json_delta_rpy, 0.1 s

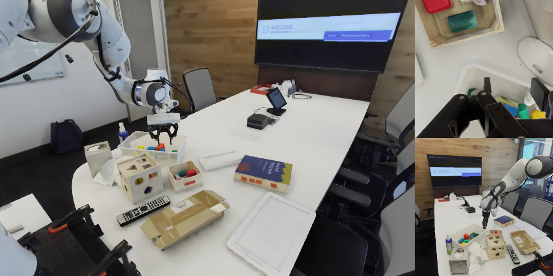R 650 241 165, 2 3 -100, -77 64 1, 51. Camera 79 -489 643, 69 57 -45, 63 -78 -2

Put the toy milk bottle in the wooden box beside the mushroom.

{"arm": {"position": {"x": -2.1, "y": 14.6, "z": -2.1}, "rotation": {"roll": -0.5, "pitch": 0.6, "yaw": -2.5}}}
